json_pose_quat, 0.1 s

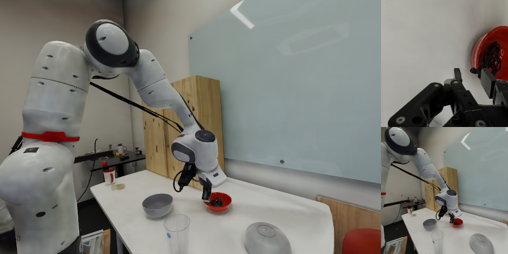R 520 101 155, 26 40 -88, 62 62 47, 31. Camera 156 -485 511, 45 89 -5, 89 -45 -6
{"arm": {"position": [0.520, 0.101, 0.155], "rotation": [0.047, 0.360, 0.900, 0.243], "gripper": 0.031}}

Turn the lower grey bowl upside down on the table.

{"arm": {"position": [0.497, 0.134, 0.160], "rotation": [0.037, 0.384, 0.898, 0.210], "gripper": 0.032}}
